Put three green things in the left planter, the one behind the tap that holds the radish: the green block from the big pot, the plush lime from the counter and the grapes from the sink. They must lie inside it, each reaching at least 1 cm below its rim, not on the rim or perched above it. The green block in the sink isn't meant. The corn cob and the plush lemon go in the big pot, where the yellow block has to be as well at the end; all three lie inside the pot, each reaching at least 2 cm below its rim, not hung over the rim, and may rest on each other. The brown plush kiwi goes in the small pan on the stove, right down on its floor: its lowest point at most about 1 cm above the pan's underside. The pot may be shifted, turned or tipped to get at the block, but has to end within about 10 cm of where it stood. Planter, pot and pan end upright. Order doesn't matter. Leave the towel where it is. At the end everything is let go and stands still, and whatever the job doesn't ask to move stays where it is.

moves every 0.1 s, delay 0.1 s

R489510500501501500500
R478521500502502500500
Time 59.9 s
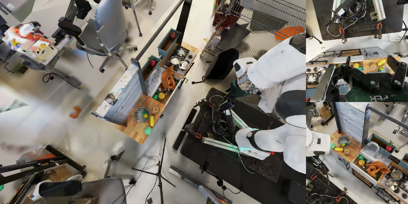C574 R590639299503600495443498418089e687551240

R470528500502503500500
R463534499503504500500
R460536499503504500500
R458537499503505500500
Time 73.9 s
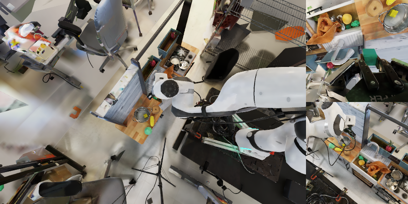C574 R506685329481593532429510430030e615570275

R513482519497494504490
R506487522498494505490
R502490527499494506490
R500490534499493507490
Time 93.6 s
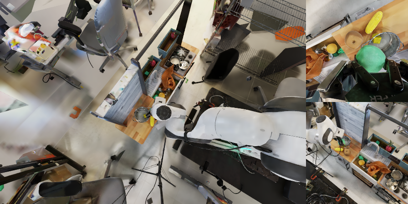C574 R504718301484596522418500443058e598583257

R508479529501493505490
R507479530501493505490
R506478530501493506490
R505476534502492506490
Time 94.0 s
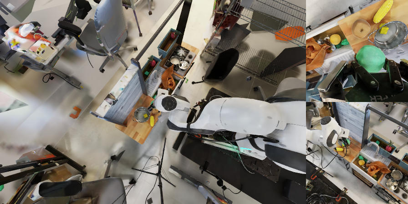C574 R506712314479595524421498439058e602580263

R504480528501493506490
R504480530502493506490
R502479531502493506490
R502478536503492507490
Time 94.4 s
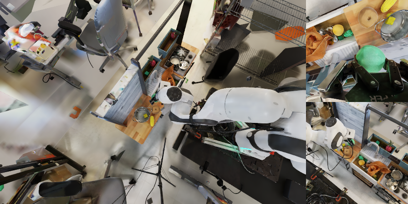C574 R507707325474593525424496435057e604578269

R502481529502493506490
R501481532502493506490
R499481534503493506490
R496479538503492506490
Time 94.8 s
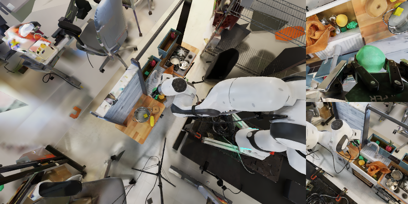C574 R508704335470592526427495432057e607577275

R495481532503493505490
R492482536503493505490
R490483538503493505490
R489483543503493506490
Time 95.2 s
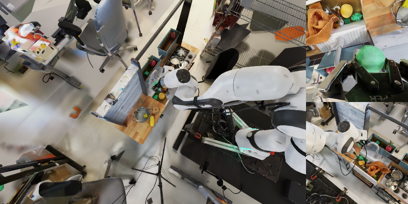C574 R509699347465590526432494427057e611577282

R489487538502494505490
R487491541502494504490
R484494542501494503490
R482496546501493502490
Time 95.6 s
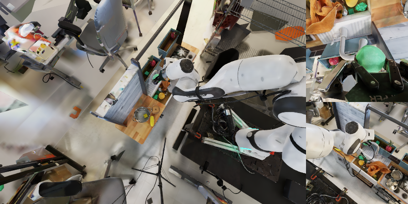C574 R508695357461588526435494425057e614578288

R483498539501495502490
R481501542500495502490
R478504543500494501490
R475506547499494501490
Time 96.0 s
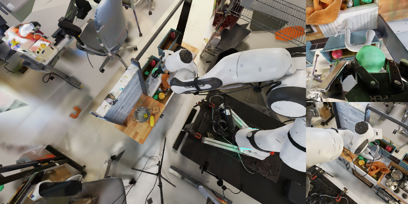C574 R506694368460588525438494422057e614583295

R477505541500495502490
R475512540500495502490
R473520539499495502490
R470525540499494502490
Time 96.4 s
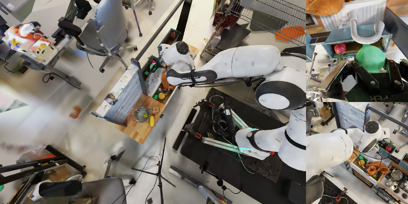C574 R502696380460589523441495419057e613593302

R473521534499495503490
R475528530500495504490
R476534526500496504490
R477537522500496504490
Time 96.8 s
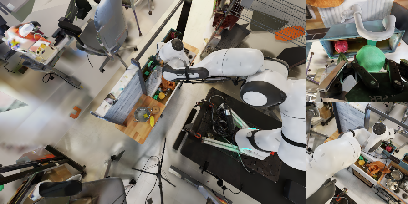C574 R498703387459589522444494417057e611605306

R479533519500496504490
R482529515501497504490
R484523513501498504490
R487518510501498503490
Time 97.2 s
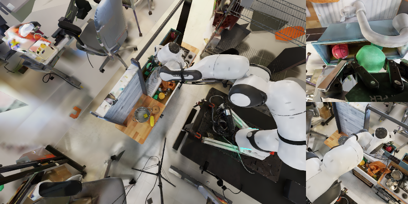C574 R495713390458588520446494416057e608618308

R487514508501498503490
R488511506500498503490
R489507505500498503490
R490506504
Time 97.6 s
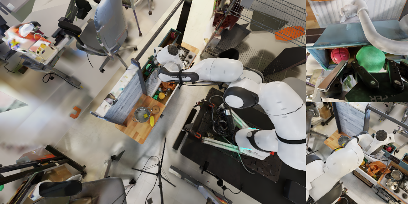C574 R494719392457588520446493416057e607625308

R491506504
R491507504
R492508503
R492506503
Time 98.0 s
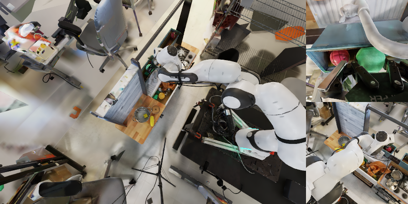C574 R493721392457588520447493416057e607628308

R492503502501499502514
R493501502500498502509
R494501501500498501509
R494501502
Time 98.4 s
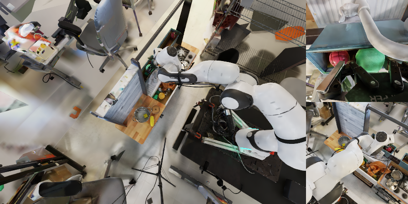C574 R493722392457588520447493416065e607631308

R494500502
R494500501
R495500500
R497500500
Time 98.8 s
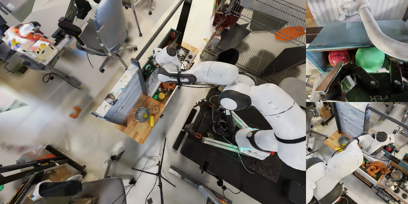C574 R492722393456588520448494415066e607633308

hold
hold
hold
hold
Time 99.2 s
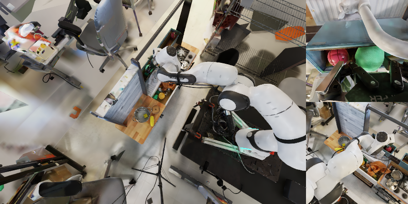C574 R491722393455587520448493415066e606634307

hold
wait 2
R503485498
R504471497
R511451489500502500500
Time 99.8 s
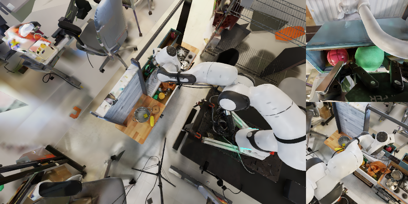C574 R491721393455587520448493415066e606632307

R519436481500504501500
R529442470500506500500
R539455460500507499500
R546470453500508499500
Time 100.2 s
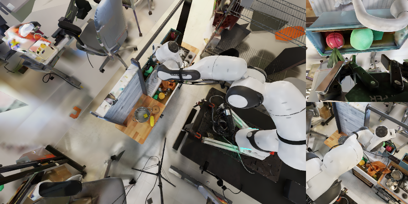C574 R490704389452585522447492415066e608615307

R545484460499507498500
R545492458500508498500
R542495456500510499500
R540495451501511500500
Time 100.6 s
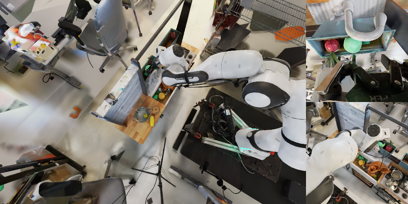C574 R496702378453585524444492418066e610599303

R534494458501509500500
R533495457501510501500
R532496458501510501500
R532499455501511501500
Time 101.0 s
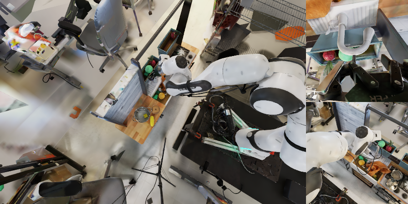C574 R500703367454585527440492421066e609591296

R528498462500510501500
R526499460500511501500
R525499460500512502500
R525501457500512502500
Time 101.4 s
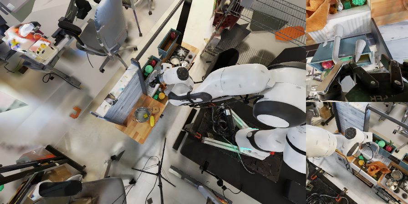C574 R503705354456585530434493425066e606586287

R523500464500510502500
R522502463499511501500
R521503464499512500500
R520504461499513500500
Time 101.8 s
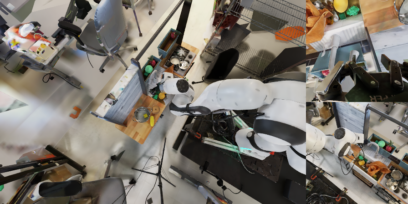C574 R505709341460585533428493431066e601584273

R518502467499511501500
R517505466498512500495
R517509468498512500495
R517512466498514499495
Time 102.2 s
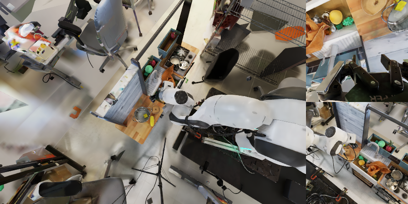C574 R506711328463586535423493437061e598584261

R516512473499512499500
R514514472499512498500
R513515471498513497500
R512517469498514497500
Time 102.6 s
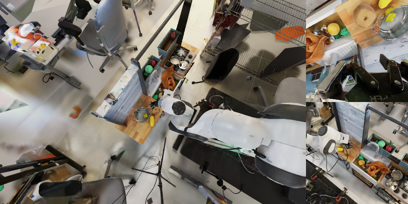C574 R507716316469588536418494443060e596586250

R511513477499512498500
R508514477499512498500
R507516477499513498500
R505518474499514498500
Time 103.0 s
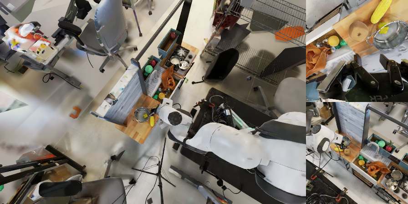C574 R508720305474590536414495449060e596588240

R503515481500512499500
R501516480501512499500
R500518479501513499500
R499520477501514498500
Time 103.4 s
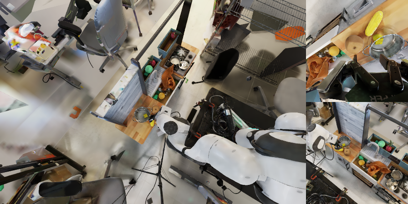C574 R507727293480591536410497457060e595593231

R499516483501512499500
R498518484502511500500
R498518487502511500500
R498517489502511500500
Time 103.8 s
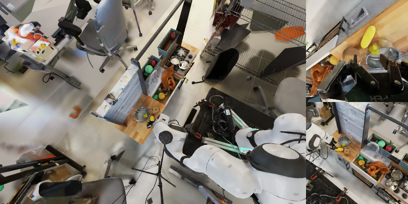C574 R506732284484592536407498463060e595598224

R498515492502510500500
R498510499502509500500
R499509504502508501500
R499508507502508501500
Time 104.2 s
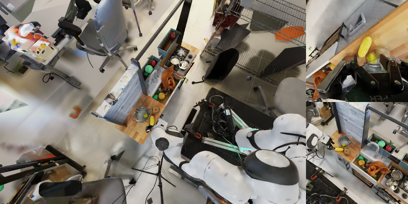C574 R505738276487592537405500468060e594604220

R500507509502508501500
R501507508502508501500
R501506508502507501500
R501506508502507501500
